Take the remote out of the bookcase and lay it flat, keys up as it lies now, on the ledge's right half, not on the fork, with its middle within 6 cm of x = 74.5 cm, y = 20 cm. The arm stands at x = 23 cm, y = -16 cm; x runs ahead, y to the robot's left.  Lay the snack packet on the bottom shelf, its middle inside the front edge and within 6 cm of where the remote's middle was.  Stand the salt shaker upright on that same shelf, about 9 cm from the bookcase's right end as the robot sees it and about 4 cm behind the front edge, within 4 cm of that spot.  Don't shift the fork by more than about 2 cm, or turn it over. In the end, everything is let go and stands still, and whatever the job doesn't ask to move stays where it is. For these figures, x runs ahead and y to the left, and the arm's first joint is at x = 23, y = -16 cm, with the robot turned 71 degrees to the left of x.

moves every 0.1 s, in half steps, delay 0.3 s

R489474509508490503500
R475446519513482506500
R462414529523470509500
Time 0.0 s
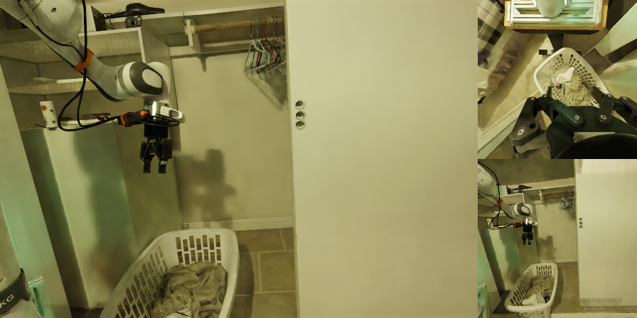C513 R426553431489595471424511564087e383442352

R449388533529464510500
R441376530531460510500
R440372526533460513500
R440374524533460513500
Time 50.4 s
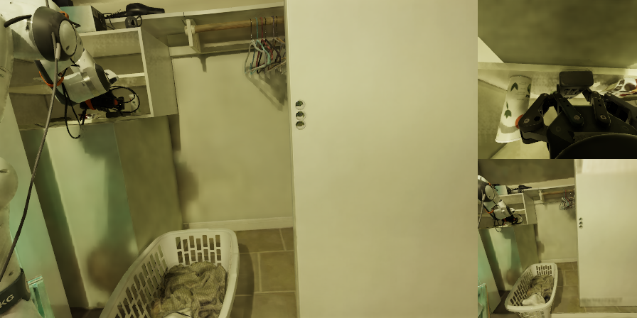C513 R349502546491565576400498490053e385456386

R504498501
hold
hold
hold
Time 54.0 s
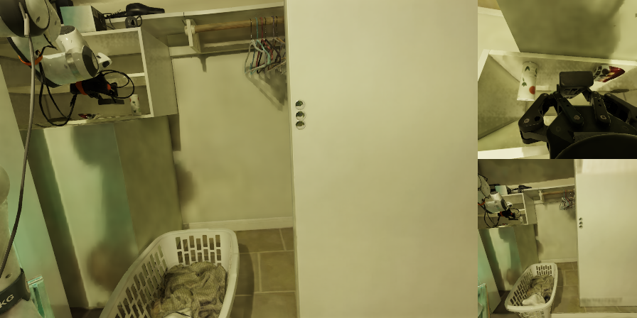C513 R350488533489564576401497487053e381447371

R521506378501490492490
R522506372499490492490
R524504372501492492490
R522506374501490492490
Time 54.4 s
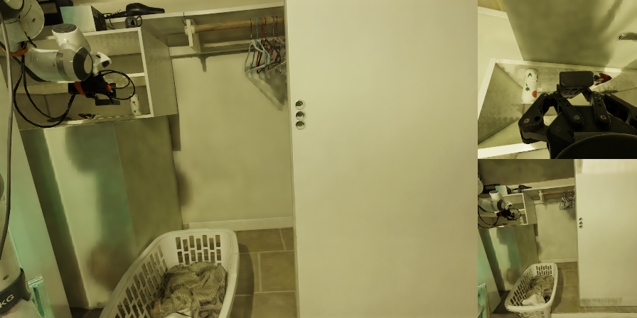C513 R350489524483564575402496481053e377444361

R516510373499488494490
R511512378499486496490
R504536400496488497490
R497560421496490499490
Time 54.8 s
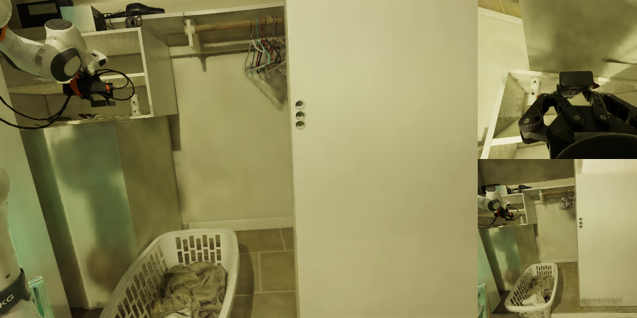C513 R354491509480563575403499476053e370442347

R491572446496492499490
R488572468
R488552484
R487534492
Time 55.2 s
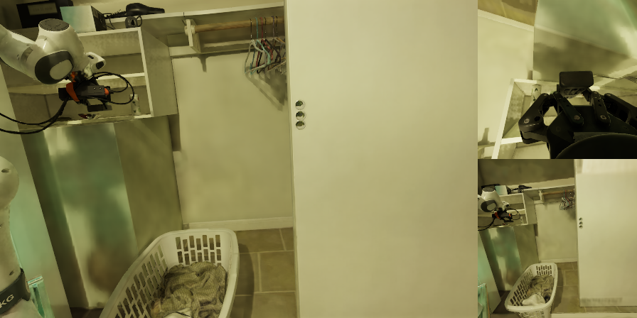C513 R356497497478564574404500472053e368442336

R486514498
R486502502
R484496502502498502521
R484496502500498502521
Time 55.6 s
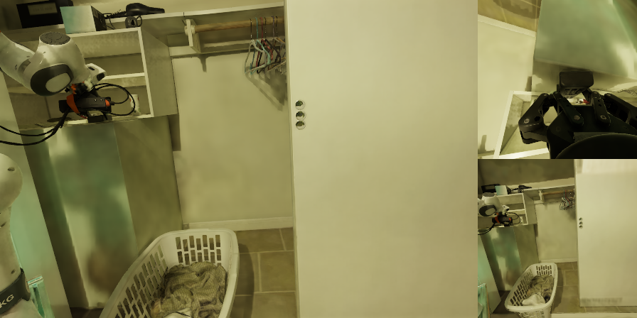C513 R357506493478565573404500471053e369442335

R484496502500496502521
R484496502500496502515
R486496502500496502506
R490498503
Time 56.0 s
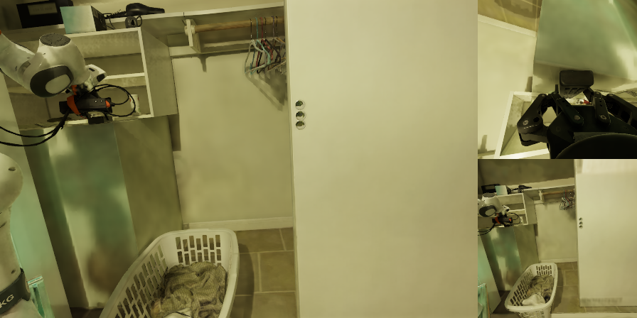C513 R357506493478565573404501471063e370442336

R494498503
R497500504
R499500504
R499500504
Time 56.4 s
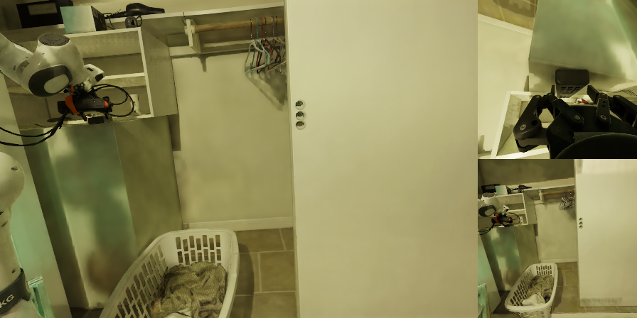C513 R355506493477564573405500470074e370442335

R499500504
hold
R501476492
R505452480
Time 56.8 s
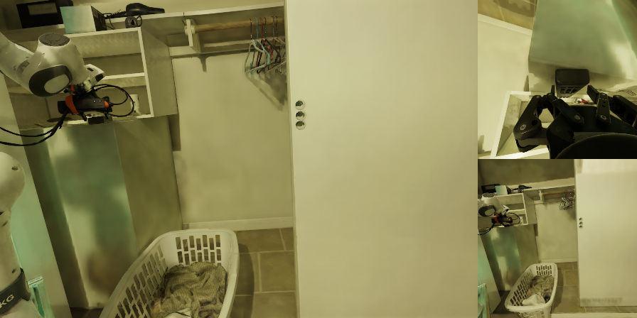C513 R355506493477564573405500470074e370442336

R509418465500500500509
R517392448498502500509
R520390440496504497511
R521400438496504497500
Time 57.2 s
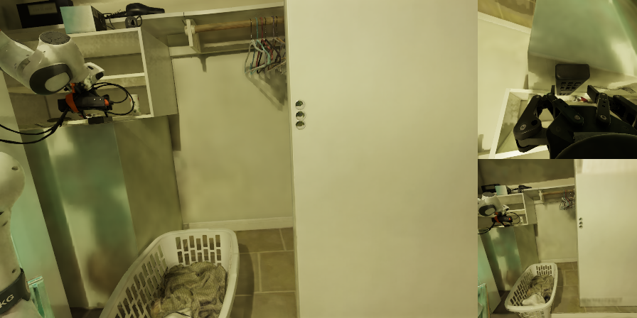C513 R355503494476564573405500469075e370442335

R517440450496504497500
R515474464494506497500
R513500476494506497500
R514512484492506497500
